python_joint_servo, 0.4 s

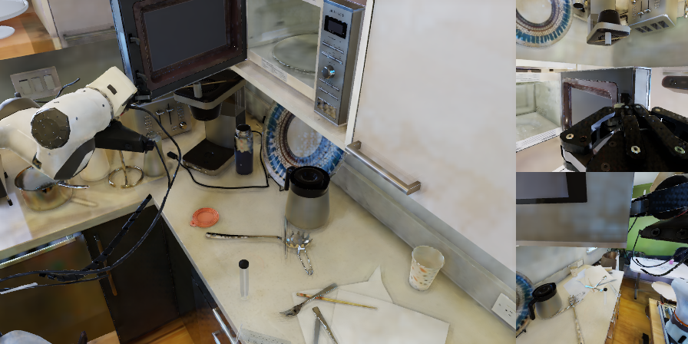R joints 34 -41 11 -131 39 164 -34, 365 385 574, 61 76 -24, -78 63 1, 0. Camera 176 -581 1032, 37 70 -60, 88 -47 0
arm.servo_j([0.597, -0.712, 0.187, -2.278, 0.682, 2.871, -0.592])
arm.gripper.move(0.000)

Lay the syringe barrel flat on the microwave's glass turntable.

arm.servo_j([0.566, -0.719, 0.212, -2.295, 0.643, 2.876, -0.550])
